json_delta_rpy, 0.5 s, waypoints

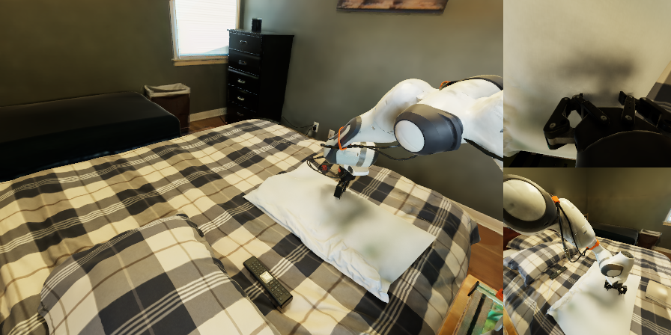R 586 -328 96, 0 0 -100, 27 -96 0, 76. Camera 192 553 758, 64 -56 -53, -63 -78 7

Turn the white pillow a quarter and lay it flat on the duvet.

{"arm": {"position": {"x": -11.7, "y": 9.3, "z": 114.4}, "rotation": {"roll": 0.1, "pitch": -0.1, "yaw": 0.3}}}
